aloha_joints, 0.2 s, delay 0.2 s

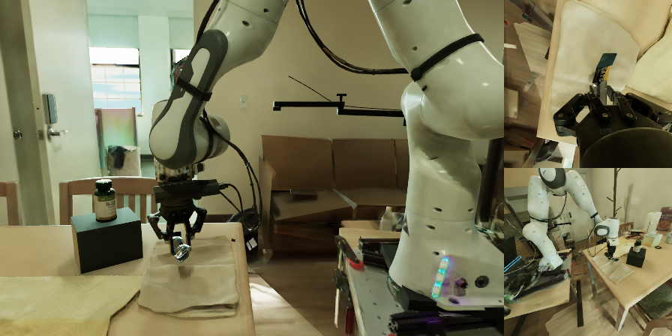R joints 7 30 -14 -126 16 152 38, 530 -83 73, -4 1 -100, 84 54 -3, 36. Camera 249 616 434, 15 -96 -22, -99 -16 2
[0.123, 0.520, -0.252, -2.204, 0.280, 2.654, 0.665, 0.41]

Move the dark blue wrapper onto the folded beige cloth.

[0.033, 0.592, -0.182, -2.226, 0.364, 2.757, 0.530, 0.00]
